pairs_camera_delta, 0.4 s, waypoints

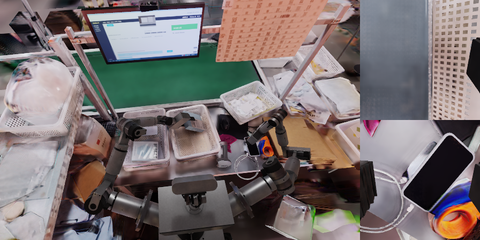R 471 122 1227, -2 37 93, 72 -63 27, 72. L 66 13 1352, 64 5 77, 67 -52 -52, 72. Camera 1290, -3 -55 -84

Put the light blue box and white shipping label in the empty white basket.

R: position x=+0 y=+0 z=+0 rotation rx=+0.1 ry=+0.0 rz=+0.0 | L: position x=-10 y=+13 z=+10 rotation rx=-1.5 ry=-5.1 rz=+3.9 grip=-1
